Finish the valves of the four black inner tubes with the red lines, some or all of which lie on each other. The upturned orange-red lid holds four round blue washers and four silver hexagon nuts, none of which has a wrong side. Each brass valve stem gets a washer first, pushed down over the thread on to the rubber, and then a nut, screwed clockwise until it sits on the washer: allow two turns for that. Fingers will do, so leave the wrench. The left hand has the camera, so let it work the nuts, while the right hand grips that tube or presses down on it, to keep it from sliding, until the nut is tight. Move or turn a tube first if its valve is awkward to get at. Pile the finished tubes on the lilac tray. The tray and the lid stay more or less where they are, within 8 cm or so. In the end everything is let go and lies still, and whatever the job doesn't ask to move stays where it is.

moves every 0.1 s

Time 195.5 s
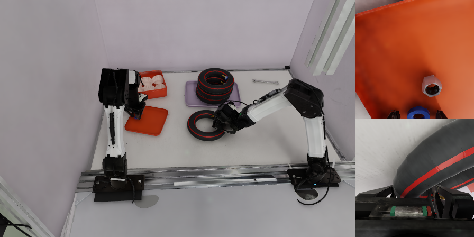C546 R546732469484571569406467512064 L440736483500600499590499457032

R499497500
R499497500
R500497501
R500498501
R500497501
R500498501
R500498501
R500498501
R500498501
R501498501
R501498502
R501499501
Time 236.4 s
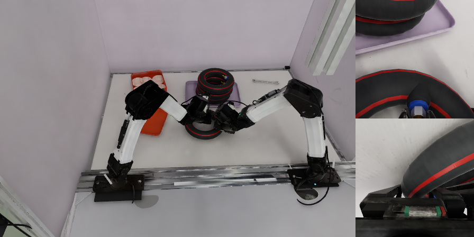C546 R545732470483570570407466512045 L534725478553557562582482446013

L500500500500500500490
L500500500500500500490
L500500500494494494490
hold
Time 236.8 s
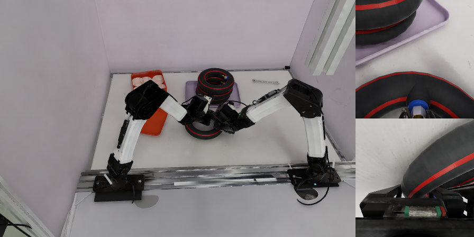C546 R545732470483570570407466512045 L534725478553557563580491440012

hold
L500500500499499499516
L500501500499499499516
L500500500499499499515
hold
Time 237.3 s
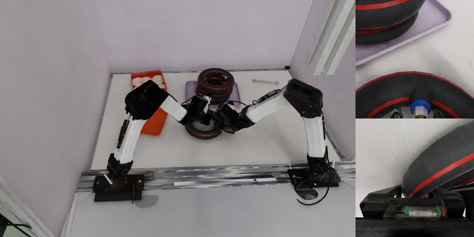C546 R545732470483570570407466512045 L534725478552557563581491442027

L502500499
hold
hold
L498497496499501500500
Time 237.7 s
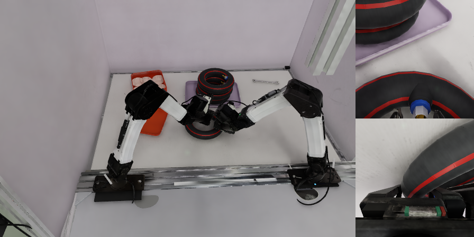C546 R545732470483570570407466512045 L534725478552557563581490442027

L495493493497501501500
L488483484494500504500
L481474476492500507500
R500495500 L476460476489500509500
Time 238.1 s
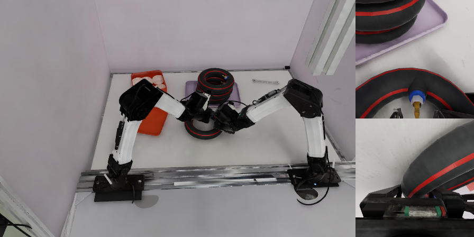C546 R545732470483570570407466512045 L532720475551560561581490442027

R500489500 L472453479487500511500
R500475500 L454463491485500513500
R500461500 L440472501485500513500
R500446500 L422488506485500513500
